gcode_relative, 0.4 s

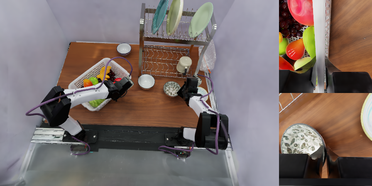R 307 -313 56, 67 -9 -74, -47 -83 -31, 6. L 260 129 81, 54 11 -83, -57 -69 -46, 12. Camera -158 -35 916, 46 0 -89, 3 -100 2

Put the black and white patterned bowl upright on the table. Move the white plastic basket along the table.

T1 G91 G1 X0.4 Y-1.2 Z0.4 A0.0 B-0.1 C0.0 S31.2
T2 G91 G1 X-0.5 Y1.0 Z0.2 A0.4 B0.2 C0.0 S28.9
